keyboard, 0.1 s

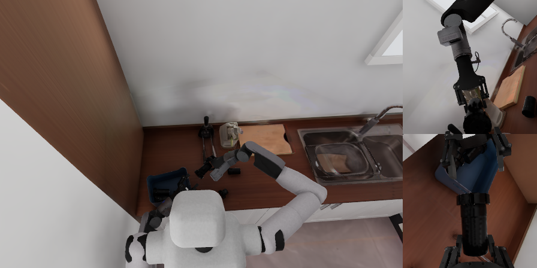R 38 1060 522, -63 77 13, -58 -57 58, 41. L -50 1064 436, 70 -15 70, 53 77 -36, 70. Camera 1281, 0 82 57, 100 0 0

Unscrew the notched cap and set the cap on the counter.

R> d2 x41 L> d1 f2 s1
